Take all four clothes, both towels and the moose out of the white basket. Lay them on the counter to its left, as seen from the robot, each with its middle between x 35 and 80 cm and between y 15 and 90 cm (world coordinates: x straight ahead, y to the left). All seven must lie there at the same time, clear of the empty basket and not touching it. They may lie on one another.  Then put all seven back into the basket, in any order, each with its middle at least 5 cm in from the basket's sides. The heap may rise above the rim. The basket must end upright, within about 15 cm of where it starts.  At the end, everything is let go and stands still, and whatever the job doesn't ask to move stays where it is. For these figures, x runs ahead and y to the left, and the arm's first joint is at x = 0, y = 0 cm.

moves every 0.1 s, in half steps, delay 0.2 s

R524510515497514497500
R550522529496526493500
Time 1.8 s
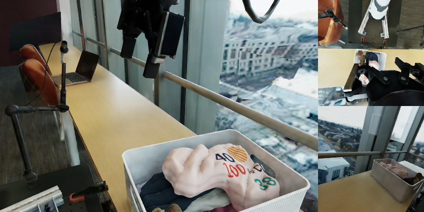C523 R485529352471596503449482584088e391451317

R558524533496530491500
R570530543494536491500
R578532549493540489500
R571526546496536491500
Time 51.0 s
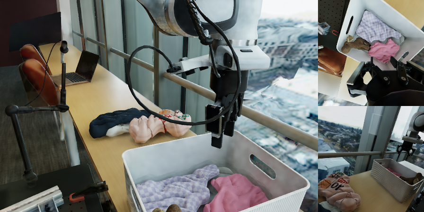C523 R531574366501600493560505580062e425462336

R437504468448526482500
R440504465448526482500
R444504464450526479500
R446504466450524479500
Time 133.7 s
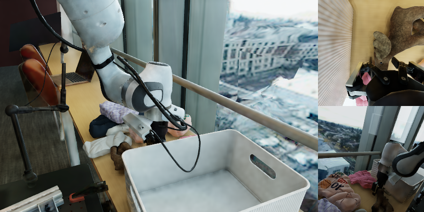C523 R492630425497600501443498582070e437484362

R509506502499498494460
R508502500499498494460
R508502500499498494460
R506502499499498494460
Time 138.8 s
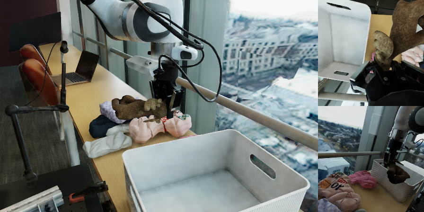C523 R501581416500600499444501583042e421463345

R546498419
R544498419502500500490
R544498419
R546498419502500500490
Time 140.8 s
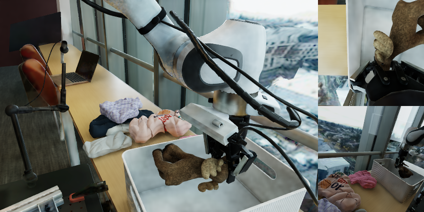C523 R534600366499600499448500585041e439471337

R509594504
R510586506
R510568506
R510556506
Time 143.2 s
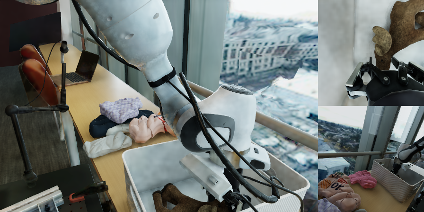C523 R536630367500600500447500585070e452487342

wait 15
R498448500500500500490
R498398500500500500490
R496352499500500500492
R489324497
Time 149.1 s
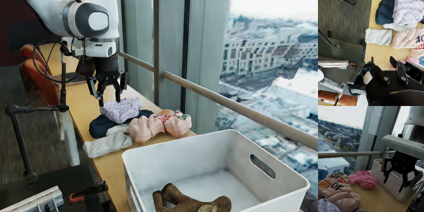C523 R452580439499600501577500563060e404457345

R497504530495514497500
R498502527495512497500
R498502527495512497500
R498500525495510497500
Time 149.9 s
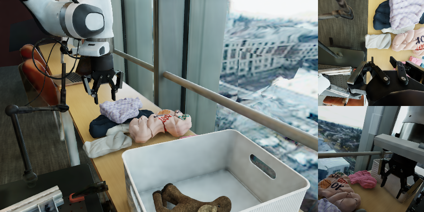C523 R446581444498600502583500555060e403458348

R513500511495504497500
R513500511495504495500
R513500511495504497500
R509502510
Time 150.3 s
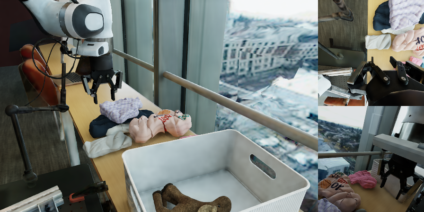C523 R446581445499600502584500554060e404458348

R503502505
hold
hold
hold
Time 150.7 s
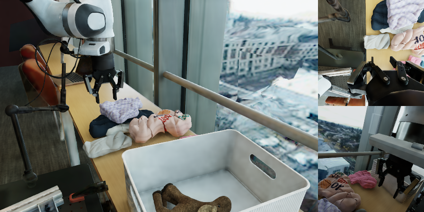C523 R447581446500600500585500553060e404459350

R499498496
hold
hold
hold
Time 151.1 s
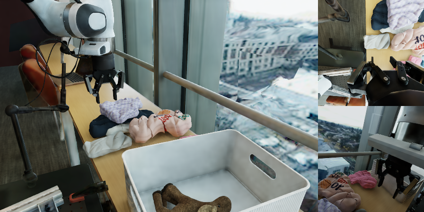C523 R447581446500600499585501553060e405459351

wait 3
R497526505
R493556512
R490582519
R490604527501498498500
R490612533
R490612535
R491610537
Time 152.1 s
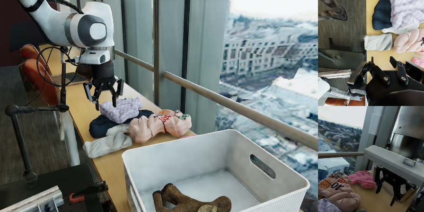C523 R446590447499600498585502553060e407462355

R495606538504498499500
R499604539
R503606538
R504608534
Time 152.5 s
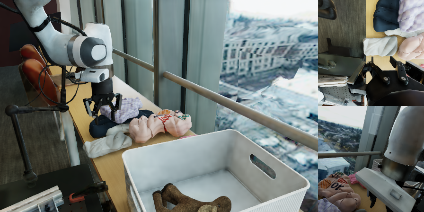C523 R443605450499600498584502554060e411468363

R507602529
R508596525
R512580522
R513566519503500495500
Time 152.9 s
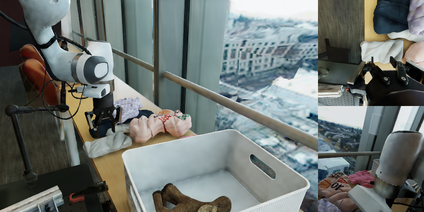C523 R442619452498600498584503555060e414475371

R513554518505500495500
R512544516505500495500
R510538514
R509532512
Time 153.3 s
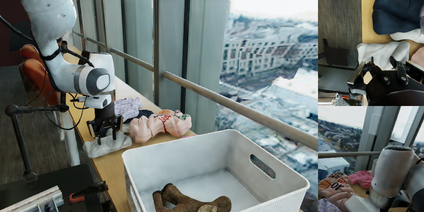C523 R442628453498600498583503555060e416480375

R509524512503502495460
R511518512503502495460
R511514512503502497460
R511512512503500497460
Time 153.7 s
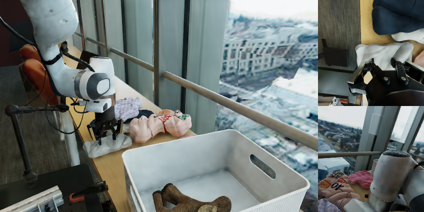C523 R442631453498600498584502555052e416482377

R511510510503500497464
R508510508503500497474
R508510506503500497484
R505508505501500498489
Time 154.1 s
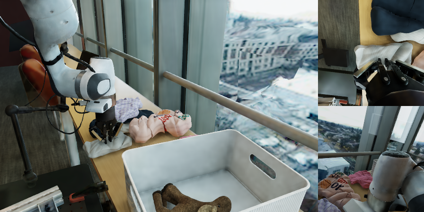C523 R443632454499600499584502555014e416483377

R503506503501500498489
R500506502500500498489
R500506502
R500506502
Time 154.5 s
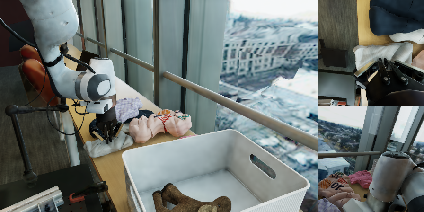C523 R443632454500600499584500555011e416483378

R500504500
R500504500
R503454497
R505406495
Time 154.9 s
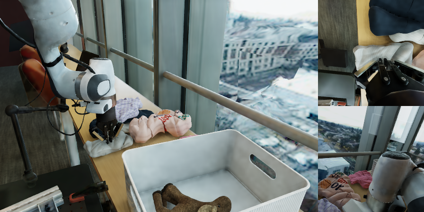C523 R443632454501600499584500555011e416483378

R516360480
R523324461
R516350455
R521350433497498505490
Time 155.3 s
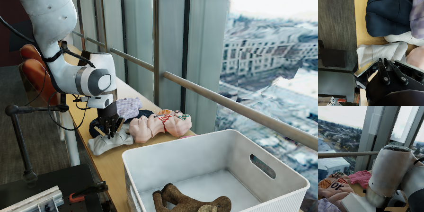C523 R446625457502600501584498554011e415480375

R523356418498498507490
R531348408498498507490
R517378420498498509490
R517370420498496509490
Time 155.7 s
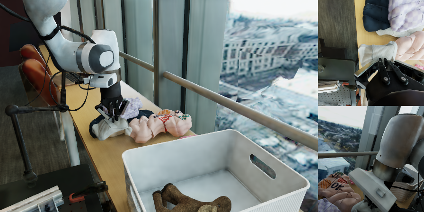C523 R452606453504600501584497553011e412470366

R515366418498496509490
R522352412498496509490
R509380428498496509490
R501400436500496508490
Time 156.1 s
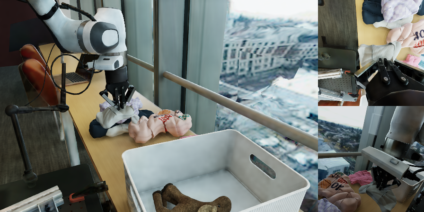C523 R460590446504600500585497553011e410463356

R489424445500496508490
R481450455500496508490
R476466463500496508490
R474476467500496508490
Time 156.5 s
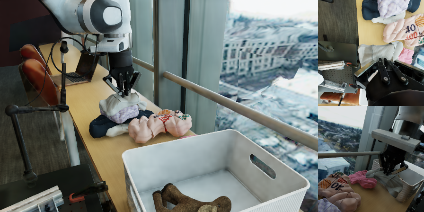C523 R465577440504600500585497553011e407459348

R472480470500496510490
R473480472500496510490
R475478473500496508490
R480478476499496506490
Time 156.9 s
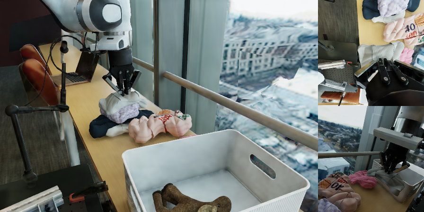C523 R465576439504600500585497553011e406458347

R484482483
R487488491
R493498498
R499504502
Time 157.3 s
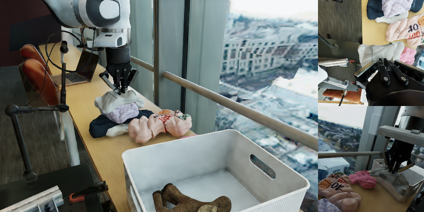C523 R462573436500600499584500555011e405457344

R503506503
R505506505
R506504507
R506504507
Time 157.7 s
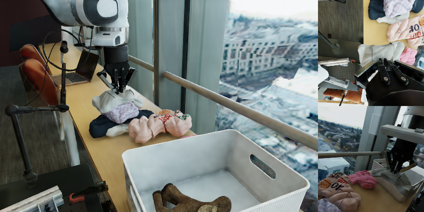C523 R461573435500600499584500555011e404456343

R504504507
R504504507
R504504507
R506502507
R506500507
R503498505
R503498503
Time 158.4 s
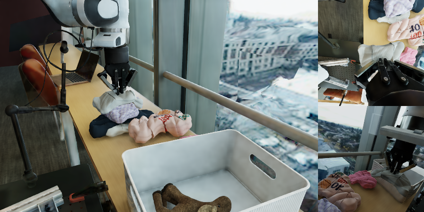C523 R461573435500600499584501555011e404456343

hold
hold
hold
hold
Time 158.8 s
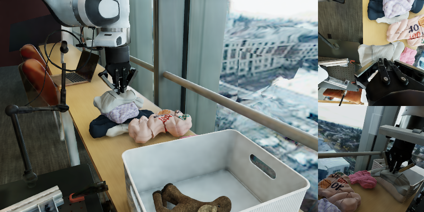C523 R462573436500600499584500555011e405456344

R525500484500488500490
R552500469500478500490
R570500456500470500490
R584500449500464500490
R586500448500462500490
R581500453500462500490
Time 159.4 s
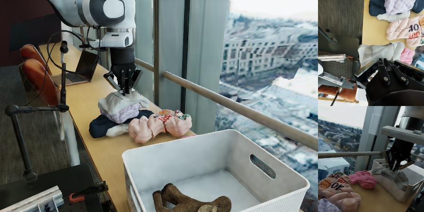C523 R468573432500600500578500563011e406457343

R579500454500460500490
R577500454500458500490
R575500455498460500490
R577500454499460502490
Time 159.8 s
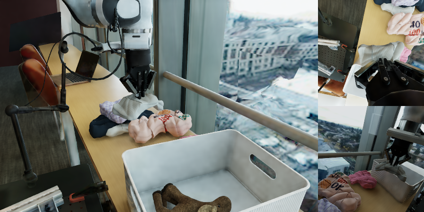C523 R481573424501600500565500576011e409457342

R579500454499460502490
R575500455499460502490
R577500452499460502490
R575498453497460503490
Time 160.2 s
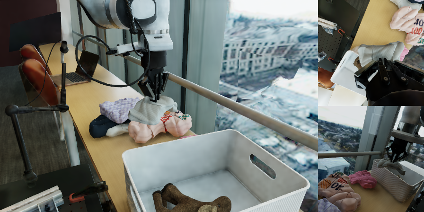C523 R493573417502600500548499588010e413458342

R573498453497462505490
R573498453497460505490
R577498452499460504490
R573500455499462504490
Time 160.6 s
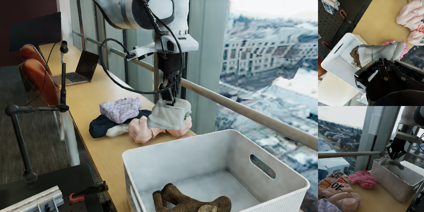C523 R505573410502600500531499595010e417460342

R575500455499458504490
R577502454497452505490
R560500467497462505490
R558504467499458504490
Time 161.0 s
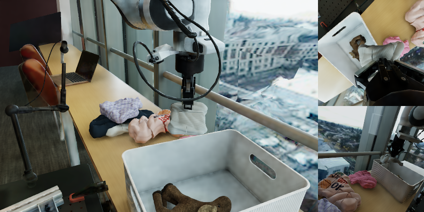C523 R517573402502600501511499599010e422462342

R556508470499454502490
R558512467499446502490
R559518465499444504490
R563530462499452504490
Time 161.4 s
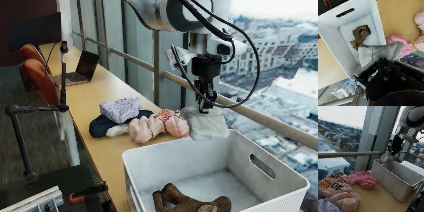C523 R527573397502600500489500599010e428465342

R567540463499464504490
R555538472499474504490
R550552477499484504490
R545564483500490502490
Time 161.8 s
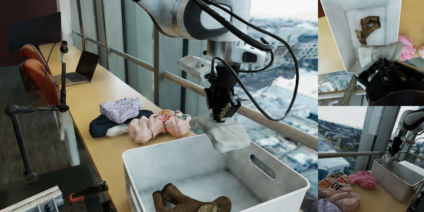C523 R536577390502600500468500595010e434469342

R546572485
R540584488
R537592493
R530596497
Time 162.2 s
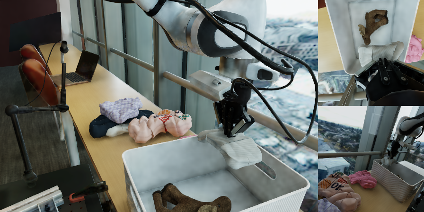C523 R542587386500600499463501593010e440475343

R523598501
R515598504
R512596505
R510594508
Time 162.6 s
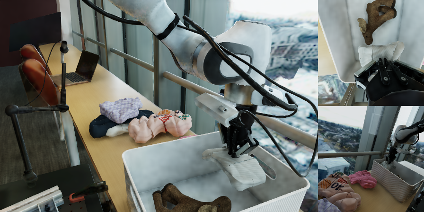C523 R546601384500600499463501593010e446482345

R508586508
R508566508
R508554506
R508544506
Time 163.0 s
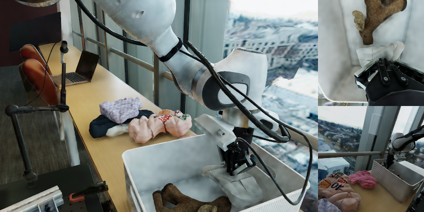C523 R546615384500600499463501593010e451489347

R507538504
R505528505
R505524505
R503522505
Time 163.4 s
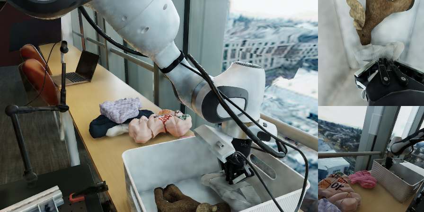C523 R546622384500600499463501593010e453493348

R501524506
R503524505
R503524505
R503522505
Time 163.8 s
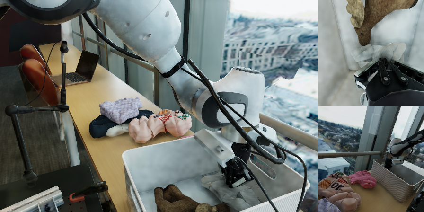C523 R547625384500600499463501593010e454495348

R503518503
R503512503502498500528
R503506503502498500528
R503502505502498500528
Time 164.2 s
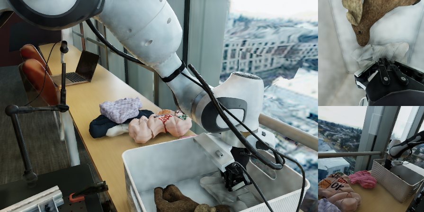C523 R547628384500600499463501593011e455497349

R501500506502498500518
R501500506502498500509
hold
hold
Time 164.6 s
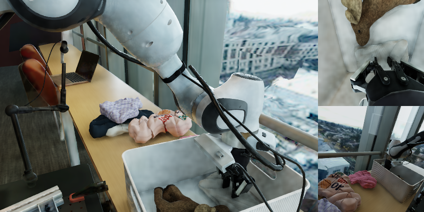C523 R547628384500600500463500593039e455497349

hold
hold
hold
hold
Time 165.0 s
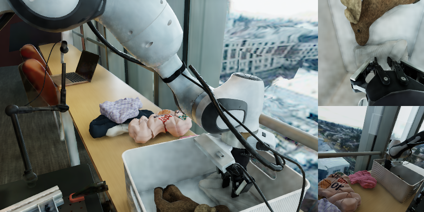C523 R547629385500600500462500593039e455497349

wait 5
R500450498500500500540
R500402498500500500540
R496354499498500500540
R486322495499500502531
R479358491497500505522
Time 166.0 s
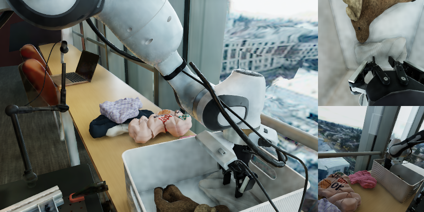C523 R549624386502600501462500593056e454495348

R469362493495500505512
R464366496495500505500
R456368523495500505500
R452364547495500505500
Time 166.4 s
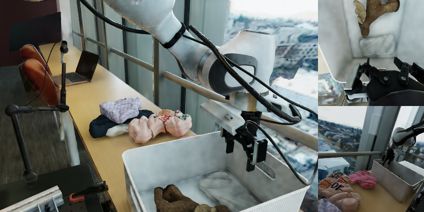C523 R551602387502600502462499593083e449485346

R449388568495486503500
R451416578494474499500
R458452557494474499500
R464476554493468498500
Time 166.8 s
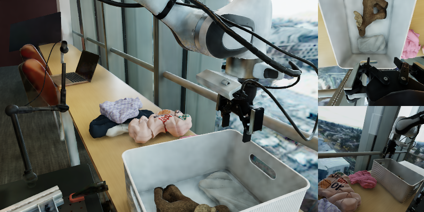C523 R547584396502600504458497591083e443479346

R468486553491466496500
R472488552493466496500
R472490564493466496500
R474492572492468494500
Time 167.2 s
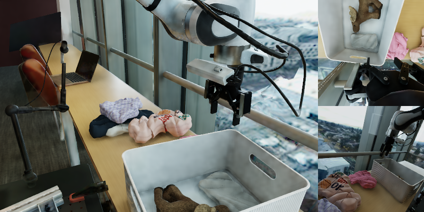C523 R542580407503600505445497583083e441478348

R475496576492468494500
R477500582492468494500
R479504583494468493500
R481504583494468493500
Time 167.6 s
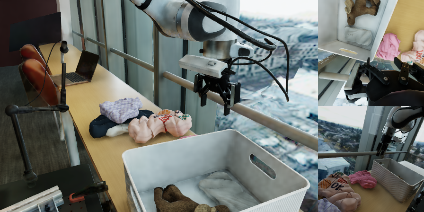C523 R537578420504600506432498573083e440478351

R483504582494468491500
R485504584494468491500
R484504586494468491500
R485504582494470491500
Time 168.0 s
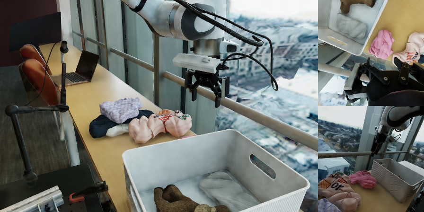C523 R533579434505600508421499561083e440481356

R489504573494472493500
R492502560492476494500
R494502545492480494500
R496502534491484496500
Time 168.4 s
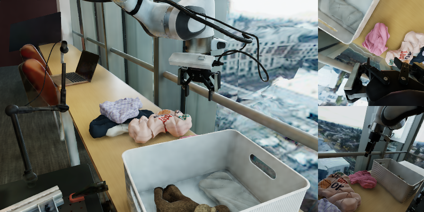C523 R529579447506599511413500549083e440485361

R497500523491488496500
R498500517491490496500
R499500513491492496500
R497500511491492496500
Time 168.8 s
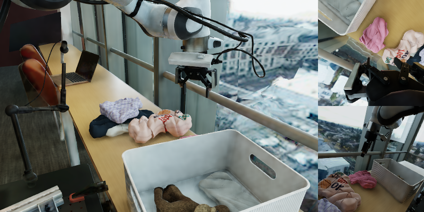C523 R528579454507599512409501542083e441489363

R496500509491492496500
R494500510491492496500
R496502507491494496500
R497502503491496498500
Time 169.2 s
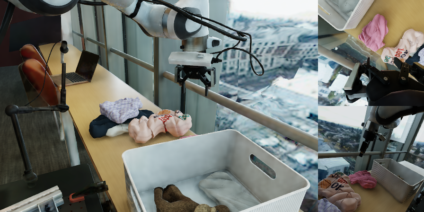C523 R528579457507599512408502539083e441491365

R497502497491498498500
R498500492489498498500
R500500490489498498500
R500500492491498496500
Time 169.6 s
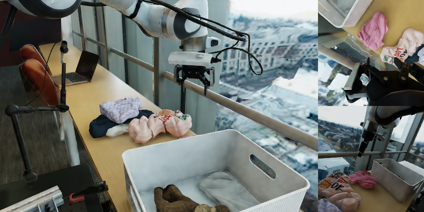C523 R527579459507599513407502537083e441492366

R498500492491498496500
R499500494491500498500
R499500494494500499500
R501500496
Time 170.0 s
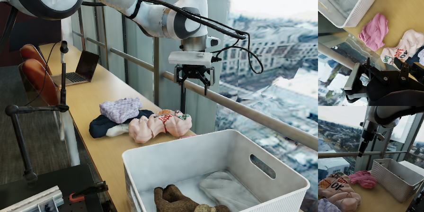C523 R527579458507599510407503536083e441492366

R503500497
R503500497
hold
hold
